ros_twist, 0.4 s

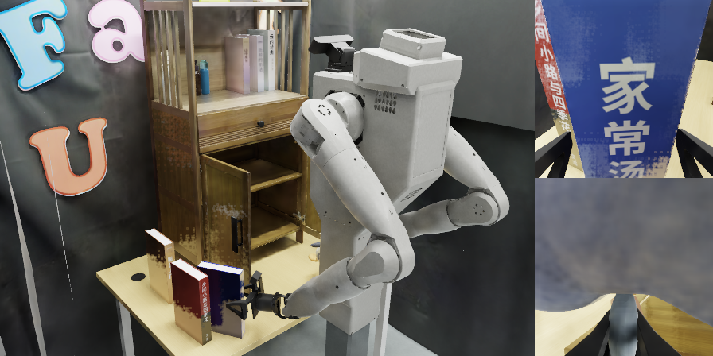R 212 -190 167, 86 34 -39, 45 -14 88, 16. L 181 387 145, 87 49 -9, 49 -87 0, 81. Camera -914 1177 1067, 71 -61 -34, -65 -76 0

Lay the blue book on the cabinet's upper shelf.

right_twist: {linear: {x: 0.084, y: 0.059, z: 0.045}, angular: {x: 0.02, y: -0.03, z: -0.16}}
right_gripper: {position: 0.010}
left_twist: {linear: {x: 0.000, y: -0.003, z: -0.003}, angular: {x: 0.00, y: 0.00, z: 0.01}}
left_gripper: {position: 0.038}
